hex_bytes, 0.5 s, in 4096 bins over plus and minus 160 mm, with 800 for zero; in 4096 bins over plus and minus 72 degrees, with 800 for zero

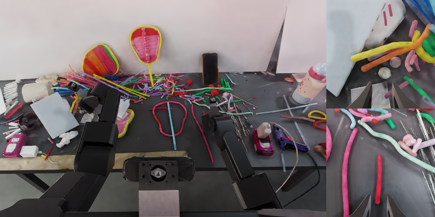R 179 719 540, -9 73 68, 99 0 13, 19. L -379 685 600, -67 71 21, 30 0 95, 24. Camera 745, -2 76 65, 100 3 0

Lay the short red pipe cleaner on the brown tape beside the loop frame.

8077FD8007FE8047FFCDC8017F880A7FF802803BFB
